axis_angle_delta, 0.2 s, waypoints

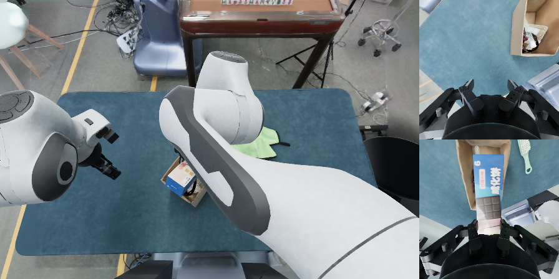R 407 47 282, -40 25 -88, -53 -85 0, 47. L 409 297 270, 0 0 -100, -59 -81 0, 85. Camera 251 -8 869, 38 1 -92, 3 -100 0

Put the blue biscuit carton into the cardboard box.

right position: 0.8 1.6 -2.1; rotation: 0.54 0.61 -0.59 1.7; gripper: 0.7
left position: 0.0 0.0 0.0; rotation: -0.33 -0.34 0.88 0.1
